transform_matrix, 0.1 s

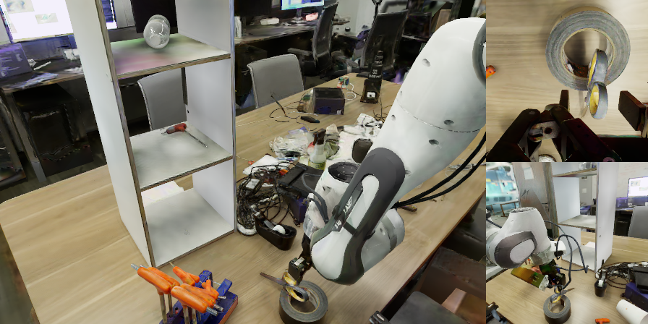R 398 -49 157, 18 -4 -98, 0 100 -5, 51. Camera 61 432 836, 65 -54 -53, -63 -77 0
matrix: -0.985 0.002 0.175 0.398 -0.006 0.999 -0.045 -0.049 -0.175 -0.045 -0.984 0.157; gripper: 0.051

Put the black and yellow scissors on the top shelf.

matrix: -0.983 0.020 0.184 0.394 0.016 1.000 -0.024 -0.043 -0.185 -0.020 -0.983 0.161
